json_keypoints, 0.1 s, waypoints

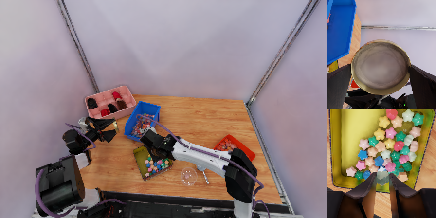R 237 82 106, 41 30 -86, 60 -80 1, 20. L 332 301 213, 85 -53 -1, 2 1 100, 85. Camera -92 31 849, 66 3 -75, 7 -100 2
{"right": {"points": [188.4, 46.3, 209.4, 225.2, 98.0, 105.6, 249.6, 65.7, 106.1]}, "left": {"points": [230.3, 364.6, 214.2, 332.9, 301.3, 265.4, 330.8, 299.8, 160.8]}}

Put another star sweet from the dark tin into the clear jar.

{"right": {"points": [167.7, -28.9, 215.9, 204.9, 16.7, 110.9, 218.1, 1.7, 110.9]}, "left": {"points": [230.5, 364.9, 214.7, 333.1, 301.5, 259.1, 330.5, 299.6, 167.2]}}
